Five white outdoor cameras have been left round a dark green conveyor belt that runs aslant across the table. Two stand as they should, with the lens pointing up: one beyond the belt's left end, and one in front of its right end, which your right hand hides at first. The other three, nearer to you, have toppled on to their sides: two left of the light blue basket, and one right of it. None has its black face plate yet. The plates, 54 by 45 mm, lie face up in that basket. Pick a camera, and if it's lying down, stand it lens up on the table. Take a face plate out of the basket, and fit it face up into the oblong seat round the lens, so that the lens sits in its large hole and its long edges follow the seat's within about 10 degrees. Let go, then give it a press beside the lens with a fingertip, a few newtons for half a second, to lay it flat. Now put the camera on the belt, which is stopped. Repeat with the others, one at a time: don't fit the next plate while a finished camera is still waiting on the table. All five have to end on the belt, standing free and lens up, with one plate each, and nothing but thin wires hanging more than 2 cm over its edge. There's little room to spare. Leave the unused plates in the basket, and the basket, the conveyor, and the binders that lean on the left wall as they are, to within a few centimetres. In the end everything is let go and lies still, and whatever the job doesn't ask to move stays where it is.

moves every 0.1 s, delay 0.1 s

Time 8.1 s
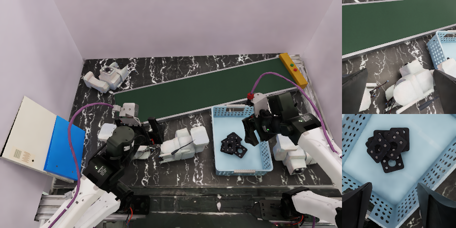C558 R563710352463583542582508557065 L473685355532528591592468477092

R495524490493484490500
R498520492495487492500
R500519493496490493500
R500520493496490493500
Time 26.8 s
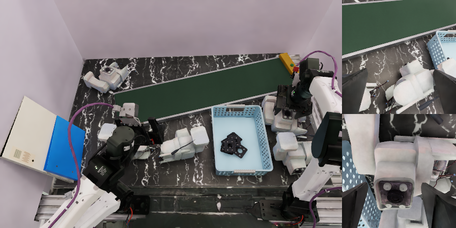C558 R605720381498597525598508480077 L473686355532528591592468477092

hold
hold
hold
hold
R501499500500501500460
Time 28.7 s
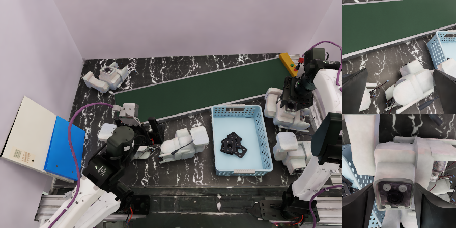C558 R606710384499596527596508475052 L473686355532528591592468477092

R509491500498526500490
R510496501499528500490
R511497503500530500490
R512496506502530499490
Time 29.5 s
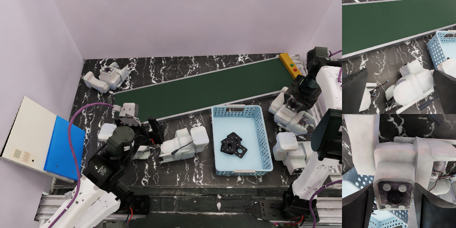C558 R611712385509598520575506435052 L473686355532528591592468477092

R509491508504519498490
R509491508504518498490
R509491506503517497490
R508492506503514497490
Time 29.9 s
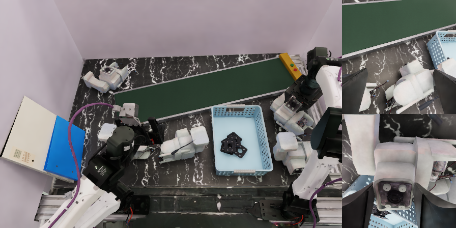C558 R612713387512598518564506424052 L473686355532528591592468477092

R508492506503512497490
R507491505503509498490
R506489504503506498490
R506488504503504498490
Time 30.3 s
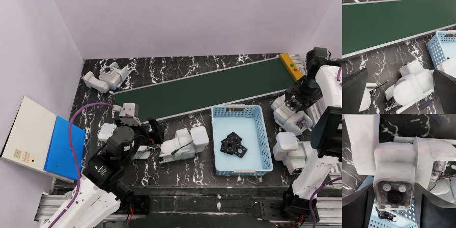C558 R613714387514598516557505418052 L473686355532528591592468477092

R505488504503503497490
R505488504503503497490
R504489503503502497490
R502492501
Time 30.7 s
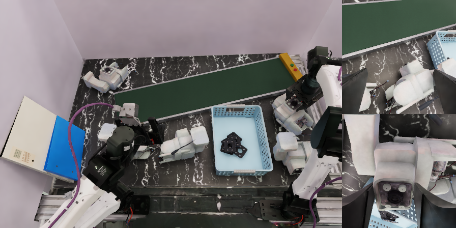C558 R614712388516597518555506417052 L473686355532528591592468477092

R501495499
R500496498
R499496498
R499496499
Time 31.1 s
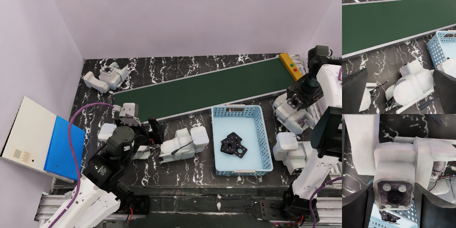C558 R615712389517597518554506416052 L473686355532528591592468477092

R499496499
R499496499
R499496499
R499496499
R499497500
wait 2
R499502500
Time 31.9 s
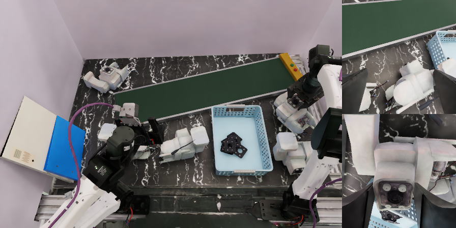C558 R614710388518597519554507416052 L473686355532528591592468477092

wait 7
R500506499
R500510498
R500516497
R500518498
R501516500
R501509503503499500490
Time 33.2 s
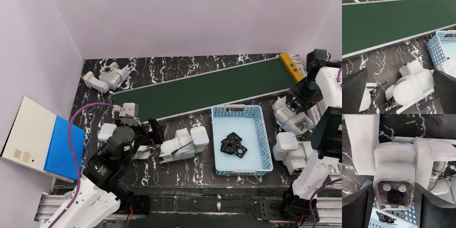C558 R614716386517597516554504416052 L473686355532528591592468477092

R501506505504499500490
R502505505504499500490
R501507504504500500490
R501508502
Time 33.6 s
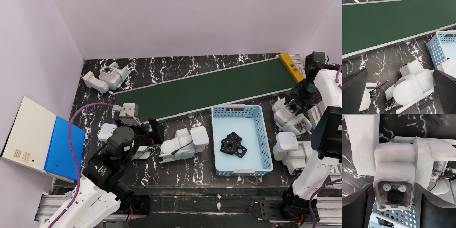C558 R614718387517597517554505416052 L473686355532528591592468477092

R501507502
R501506503
R501505504
R501504504
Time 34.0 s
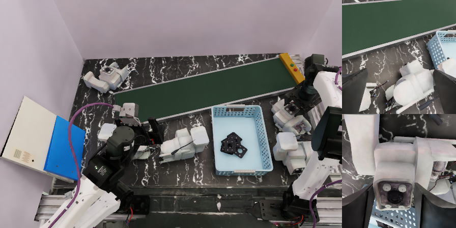C558 R614720386517597517554505416052 L473686355532528591592468477092

R501504504
R501504503
R501504502
R501504501
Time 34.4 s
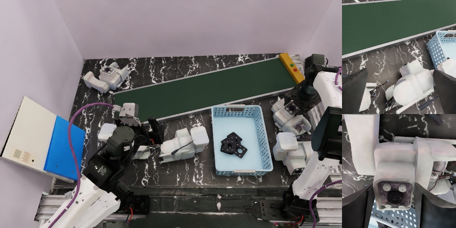C558 R614720387517597519554506416052 L473686355532528591592468477092

R501504501
R500503501
R500503501
R500503501
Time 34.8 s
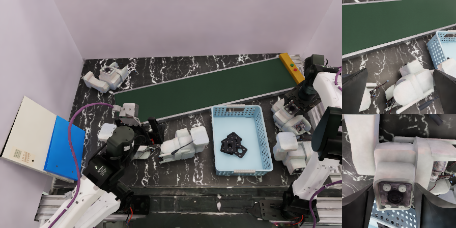C558 R614720387517597519554507416052 L473686355532528591592468477092

R500503501
R500503501
R500502501
R500502501
